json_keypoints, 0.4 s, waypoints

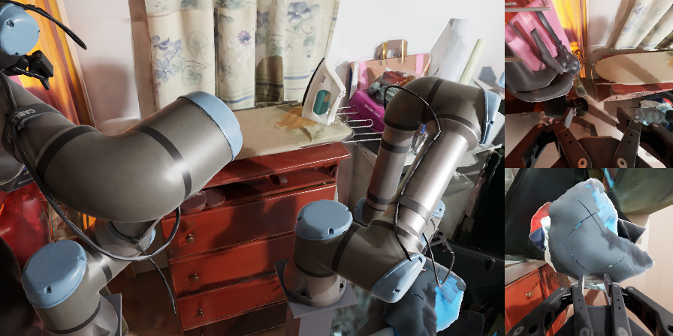R 163 -700 -301, 0 0 -100, -100 4 0, 44. L 376 322 409, 46 -3 -89, -2 -100 3, 87. Camera -558 28 817, 77 -20 -61, -25 -97 0
{"right": {"points": [163.2, -699.5, -180.8, 194.5, -700.9, -301.0, 130.8, -698.1, -300.7]}, "left": {"points": [320.3, 325.5, 515.0, 374.9, 268.1, 410.1, 377.1, 375.0, 407.3]}}

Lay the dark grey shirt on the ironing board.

{"right": {"points": [163.3, -698.6, -205.3, 174.7, -699.0, -325.4, 150.7, -697.9, -325.3]}, "left": {"points": [320.3, 325.5, 515.0, 374.9, 267.8, 410.1, 377.1, 375.4, 407.3]}}
